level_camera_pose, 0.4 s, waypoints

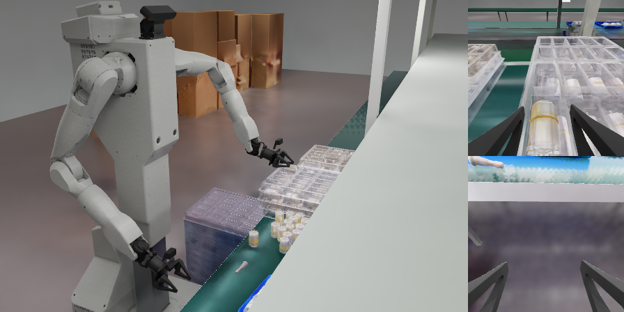R -197 1008 1362, 81 39 -42, -46 -1 -89, 90. L 282 787 2040, 85 25 -45, -47 0 -88, 55. Base. Camera 955, 0 34 94, 100 0 0
R451752590581539458454499411090 L571697760585525455453500412055 B500500500

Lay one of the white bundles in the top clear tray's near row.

R451752590581540458454499411089 L570697760585526455453499412058
